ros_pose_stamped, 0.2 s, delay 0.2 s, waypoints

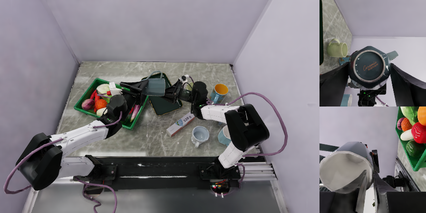R 335 -16 230, 40 92 -3, -5 -1 -100, 14. L 339 60 270, 93 -36 -4, 2 -4 100, 78. Camera -124 9 863, 51 -2 -86, -1 -100 2
right_pose: {position: {x: 0.3349, y: -0.0155, z: 0.2305}, orientation: {x: -0.698, y: 0.163, z: -0.127, w: 0.686}}
right_gripper: {position: 0.0144}
left_pose: {position: {x: 0.3390, y: 0.0598, z: 0.2697}, orientation: {x: 0.601, y: 0.397, z: 0.401, w: 0.567}}
left_gripper: {position: 0.0780}

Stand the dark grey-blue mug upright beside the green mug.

right_pose: {position: {x: 0.3393, y: -0.0248, z: 0.2322}, orientation: {x: -0.693, y: 0.162, z: -0.153, w: 0.686}}
right_gripper: {position: 0.0000}
left_pose: {position: {x: 0.3371, y: 0.0601, z: 0.2710}, orientation: {x: 0.601, y: 0.395, z: 0.388, w: 0.577}}
left_gripper: {position: 0.0882}
